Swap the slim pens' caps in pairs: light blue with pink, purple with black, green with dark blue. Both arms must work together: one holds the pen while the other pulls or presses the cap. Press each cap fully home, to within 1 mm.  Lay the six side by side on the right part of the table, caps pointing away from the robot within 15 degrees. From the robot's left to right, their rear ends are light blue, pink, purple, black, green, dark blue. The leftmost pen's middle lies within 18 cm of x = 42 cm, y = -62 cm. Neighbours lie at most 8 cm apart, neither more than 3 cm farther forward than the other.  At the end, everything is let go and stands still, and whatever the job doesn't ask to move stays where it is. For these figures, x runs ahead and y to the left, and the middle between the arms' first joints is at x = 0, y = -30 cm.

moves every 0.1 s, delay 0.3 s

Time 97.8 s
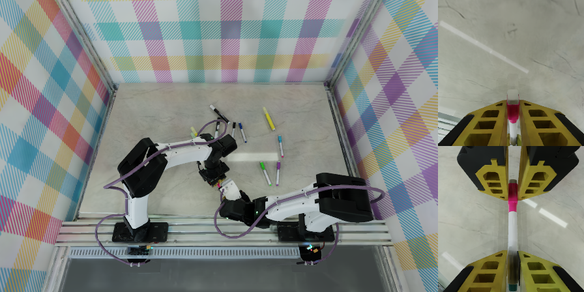C560 R505728326463571559581494558009 L495730341509598482582503557010

R493492508505502506492 L512499480492501494490
R493492508505502506492 L512499480492501494490
R493492508505502506492 L512499480492501494490
R493492508505502506492 L512499480492501494490
R493492508505502507492 L512499480492501494490
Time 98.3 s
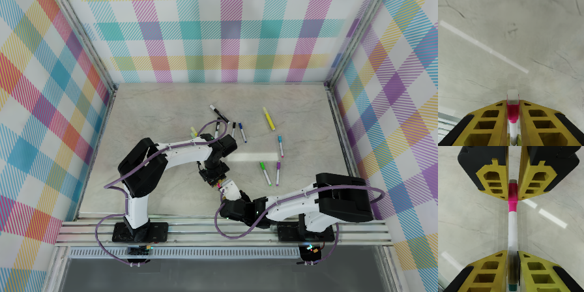C560 R505728326463571559581494558009 L496730341509598482582503557010

R496495503502503504492 L504499492496501497490
R499499499498503502492 L496499505501501500490
R499499499499503502492 L496499504500501500528
R499499499499502502492 L497499503500501500528
L498499502500501500521
L498499502
L498499502
L497499502
L495493505
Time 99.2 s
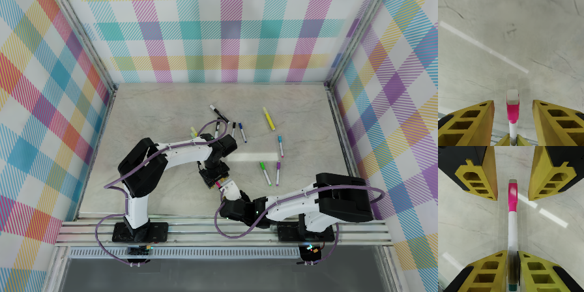C560 R505728326463571559582495557009 L496730341509598482583502556036

L492486509
R502499495 L489480514
R506500491 L486478517
R509500487 L484477518
R512500485 L483476518
R518492496500502499492 L487482510
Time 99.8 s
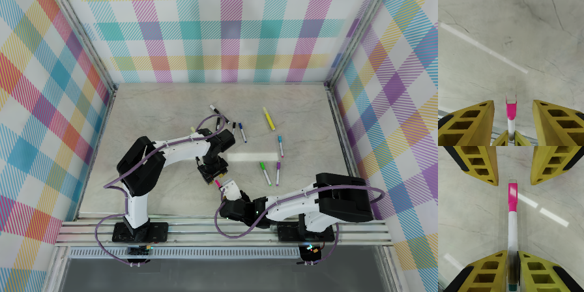C560 R505728326463571560583496556009 L494727345509598482582502557036

R524487507500505498492 L492489502
R529480517500507497492 L495494496
R532478524500508496492 L497495496
R533476526500508495492 L499495498
R522482516500503495492 L500495498
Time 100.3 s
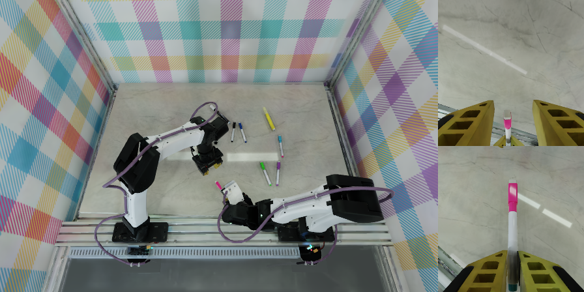C560 R507723323461570560583499555009 L490721351509598482582503557036

R522489517499503495492 L500495499
R526496521499503495492 L500495499
R530496527498506496492 L500495500
R530499527498505497492 L501496500
R529504525497504497492 L501496500
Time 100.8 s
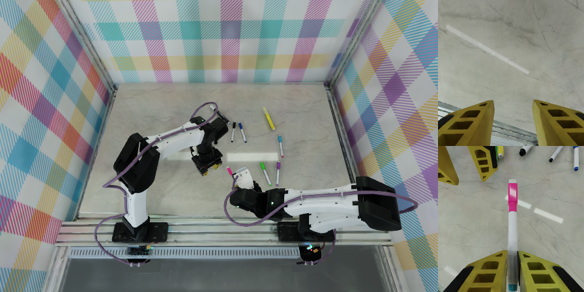C560 R515715332469569565589499545009 L489721351508598481583504556036

R529508526497503497492 L501496500
R520509516497500498492 L500498500
R517509516497500499492
R516506519498500501492
R521505528499503502492
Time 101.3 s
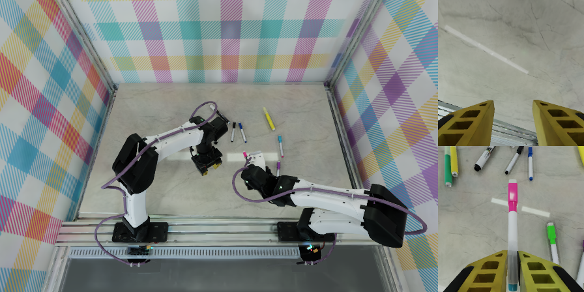C560 R530713348484570570596496526009 L489720351509598482583503556036

R513505520
R511507520500500502492
R512508523499500502492
R519508529499503501492
R511505523
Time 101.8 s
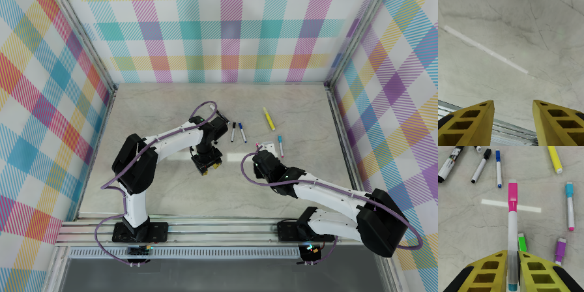C560 R540713358493571570599495515009 L489720351509598482583503556036

R508501525502500503492
R508498531503501504492
R513497537503503504492
R510505536504501504492
R505513532505498505492
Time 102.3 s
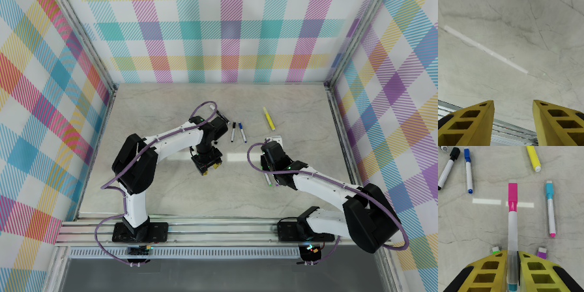C560 R551718366502574568600493504009 L489720351509598482583503556036

R497512522505495504492
R495515516505494504492
R494516512505493504492
R497522509503494503492
R496519507502494503492
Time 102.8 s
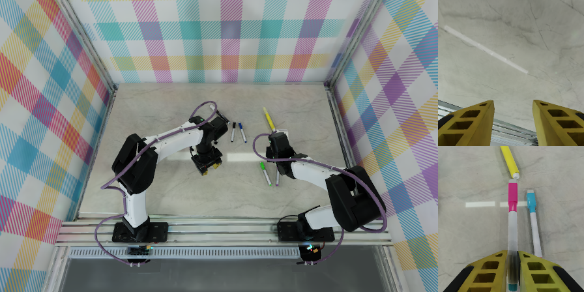C560 R558723376508573567600493496009 L489720351509598482583503556036

R494513506503494503492
R494510505504494503492
R495511503503495503492
R495512502502495503492
R495511502502495503492
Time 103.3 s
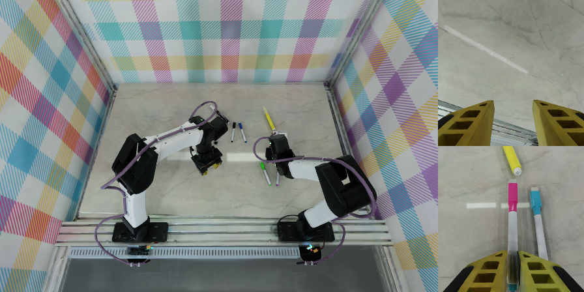C560 R559729378507573568600494497009 L489720351509598482583503556036

R495510501502495502492
R495511500501495502492
R495509499501495502492
R495506499501495502492
R495504499501495502492
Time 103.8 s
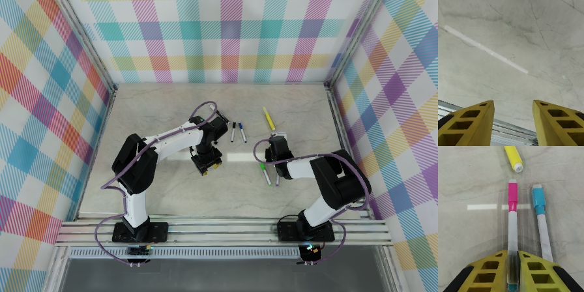C560 R559733379506572569600495496009 L489720351509598482583503556036

R495504498501495502492
R496504498500495502492
R496505498500495502492
R496504498500496501492
R496502499500497501492
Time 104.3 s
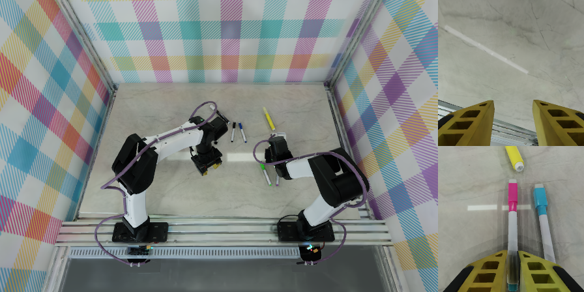C560 R558733380506571570600495497009 L489720351509598482583503556036

R497500500
hold
hold
hold
hold
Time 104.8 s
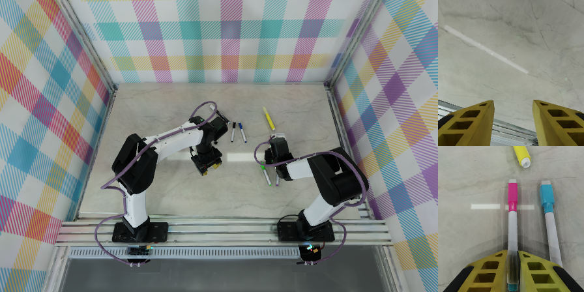C560 R557734379502572570600497501009 L489720351509598482583503556036

hold
R501501499500500500514
R501501499500500500511
R501500499500500500509
hold
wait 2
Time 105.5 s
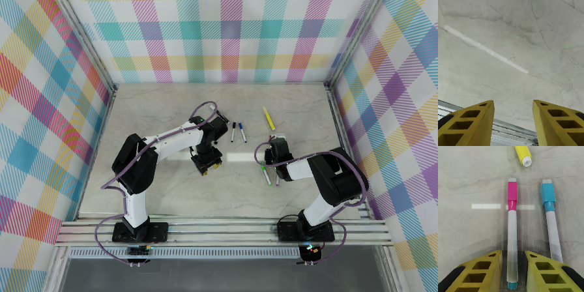C560 R557735379502572570600497501020 L489720351509598482583503556036

R500493501 L504497495500500500507
R500487501 L507494489500500500507
R498473496 L511490482
R496460491500498500500 L514486477
R496465492 L509488482
R491474481499497499505 L506489485499497501500
R487486468496495498505 L504490487499496501500
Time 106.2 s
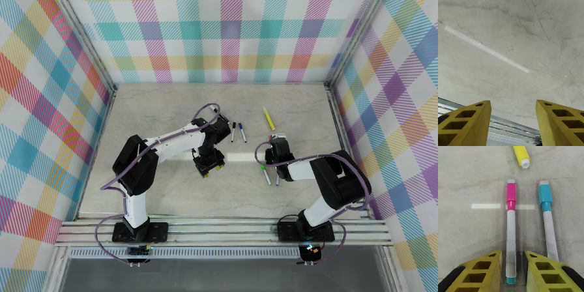C560 R558732378502571570600497501020 L492719348509598482584502554043

R487490464495495498500 L503491487499496501500
R491498459495496498500 L502491490499497501500
R494508454494498497500 L500493494499497501500
R494513451494498497500 L498495496499497502500
R497513458496499497500 L499496497499497501500
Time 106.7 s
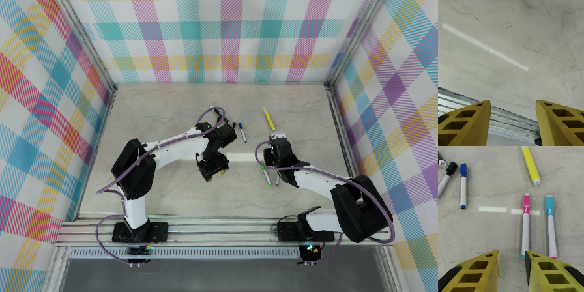C560 R552720372494568573600499509024 L495717343510598483584501554043

R501512468497501497500 L499496497
R503513474498503497500 L499496497
R504511479498503498500 L500496497
R504508483499503498500 L500496498
R506503489500504498500 L501497499
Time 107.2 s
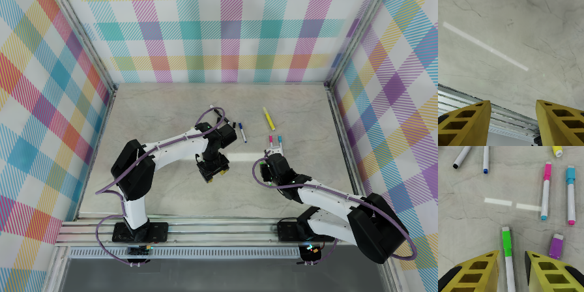C560 R547724357488572569598498519024 L495716342509598482583502555043

R505504491500504498500 L501497501
R506505492500504498500 L502498501
R506507492500504498500 L502498501
R505507493501503498500 L502498502
R504506495501503499500 L502498502
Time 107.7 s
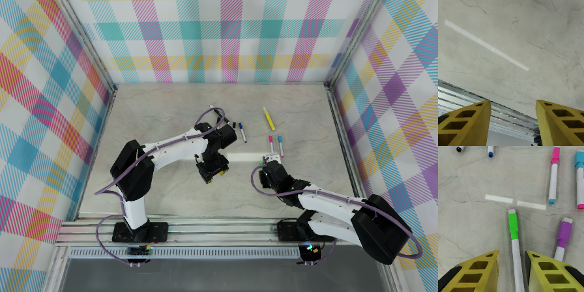C560 R546727352488573568598498520024 L494716341509598482582503557043

R503503497502503499500 L502499501
R502500500502504500500
R502498501503504500500
R503497502503504500500
R503497501502503499500
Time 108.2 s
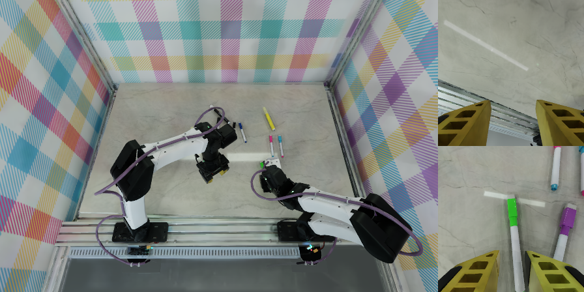C560 R547730349488574566598497520024 L495715341509598482582503557043

R503498501502503499500
R502498501502503500500
R502498501
R502499501
hold
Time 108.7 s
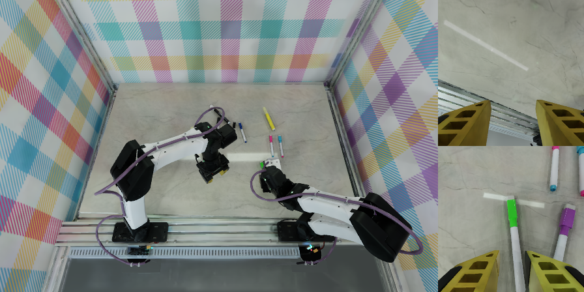C560 R547730349489573568598497519024 L495715341509598482582503557043

hold
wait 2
R499503500500499500500
R498506500500498500500
R498509501
R498511501499497500500
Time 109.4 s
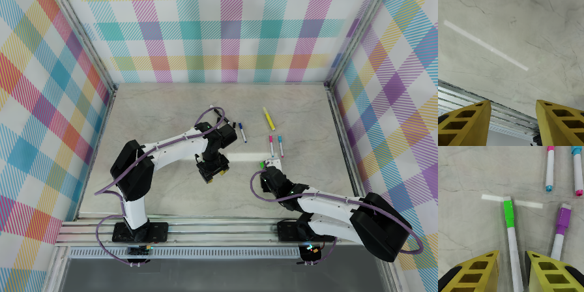C560 R548730349491572568598496517024 L495715341509598482582503557043

R497510501500496500500
R495509501500495500500
R495507502500495500500
R495504502499496501500
R495502501499496501500
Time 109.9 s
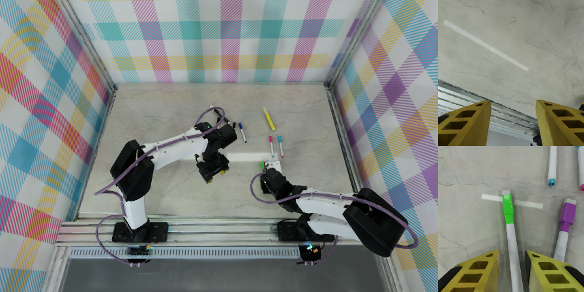C560 R548733349491572569598496517024 L495715341509598482582503557043

R496502500499496501500
R496503499498496500500
R497504499498497500500
R498503499498497500500
R498502499
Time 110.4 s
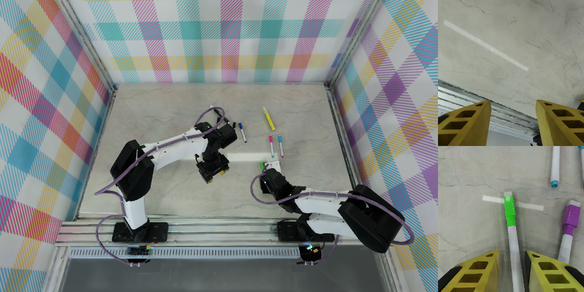C560 R547734349489571570598496519024 L495715341509598482582503557043

hold
hold
hold
hold
hold
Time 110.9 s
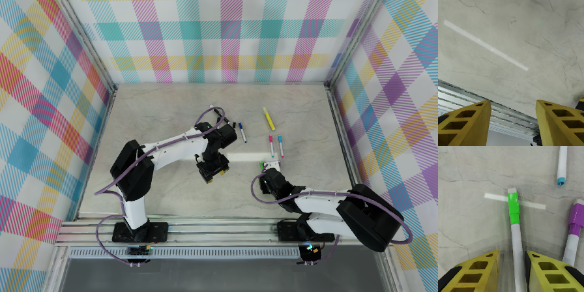C560 R547735349487572568598497521024 L495715341509598482582503557043

R500500500500501500476
R500500500500501500476
R500500500500501500492
R501500500500501499493
R501500500500501499493
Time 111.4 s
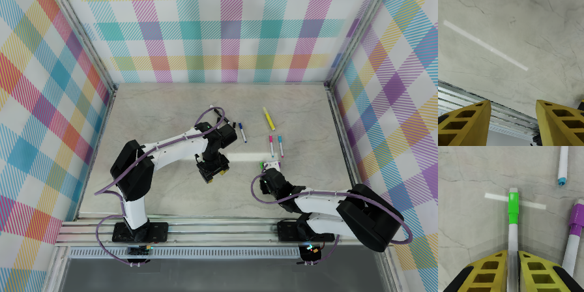C560 R547735349487572568598497522009 L495715341509598482582503557043

R501494501
R501487501
R495474498500499499493
R488462496500498500493
R489468496
R486479489498497497493
R483489483497496495493
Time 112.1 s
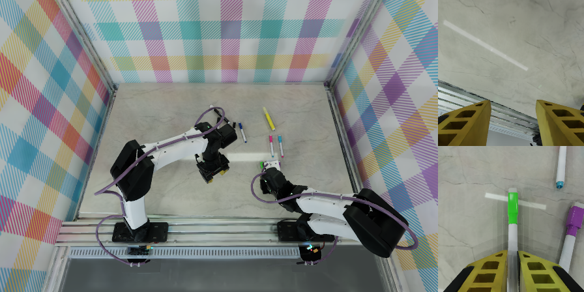C560 R545731349486572568597498523008 L495715341509598482582502557043

R478488482498495496493
R472489485499496498493
R470493486500496498493
R469497485500495498493
R467496486501495499493
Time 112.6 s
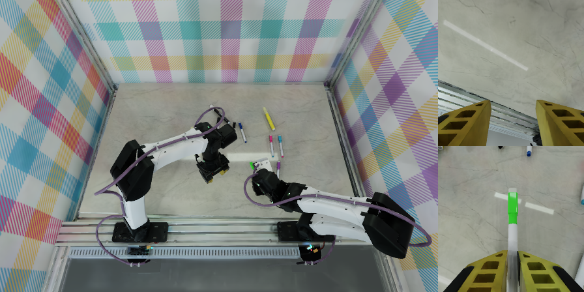C560 R534723344478572566594498534008 L495715341509598482582502557043

R464493487502495500493
R461491489503495502493
R458490489503495503493
R456489489504495504493
R458488490503495504493
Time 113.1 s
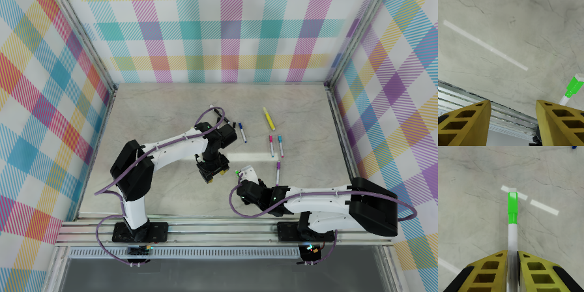C560 R521725335473575560588495547008 L495715341509598482582502557043

R464487493503496505493 L500510500
R469486495503497505493 L499519500
R479493498503499504493 L499526500
R486498500503500503493 L501526501
R492500503503502502493 L503523503
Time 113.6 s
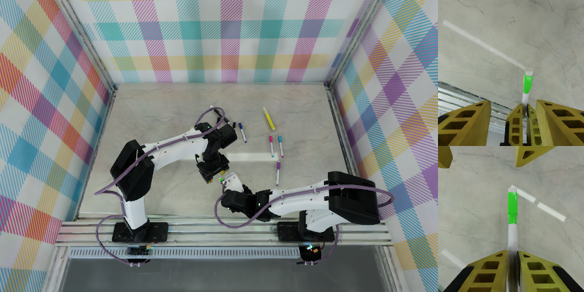C560 R507725329466575557583495556008 L495716341509598482582502557043

R494502504503502502493 L503522503
R496503503502502502493 L502521503
R497504503502502502493 L501521502
R499504502502502502493 L500520501
R501503502 L499520500498500503500
